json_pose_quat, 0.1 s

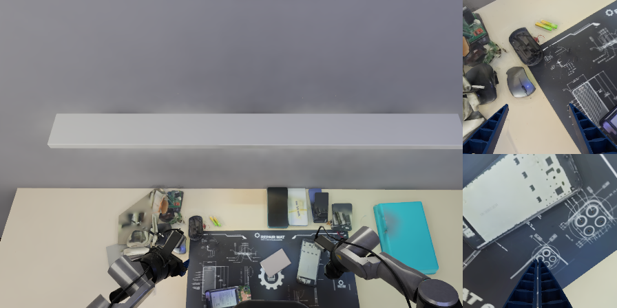R 343 -310 30, -1 1 -100, 73 -69 -2, 1. L 359 236 114, 47 -27 -84, -49 -87 0, 74. Camera 63 22 1362, 48 3 -87, 3 -100 -2
{"right": {"position": [0.343, -0.310, 0.030], "rotation": [0.009, -0.919, -0.395, 0.003], "gripper": 0.001}, "left": {"position": [0.359, 0.236, 0.114], "rotation": [0.073, 0.927, -0.245, 0.274], "gripper": 0.074}}

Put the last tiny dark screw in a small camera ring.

{"right": {"position": [0.340, -0.329, 0.019], "rotation": [0.007, -0.920, -0.391, 0.005], "gripper": 0.000}, "left": {"rotation": [0.072, 0.927, -0.245, 0.274], "gripper": 0.076}}
